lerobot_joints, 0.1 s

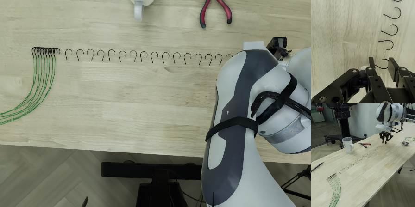R joints -4 55 -22 -91 30 142 47, 632 -264 42, 3 1 -100, 100 5 3, 28. Camera 645 -10 751, -15 2 -99, 1 -100 -2
{"j1.pos": -4.0, "j2.pos": 54.6, "j3.pos": -21.5, "j4.pos": -90.8, "j5.pos": 29.7, "j6.pos": 141.6, "j7.pos": 47.0, "grip.pos": 32}

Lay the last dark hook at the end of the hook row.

{"j1.pos": -4.6, "j2.pos": 58.8, "j3.pos": -21.5, "j4.pos": -84.8, "j5.pos": 27.7, "j6.pos": 138.7, "j7.pos": 45.9, "grip.pos": 0}
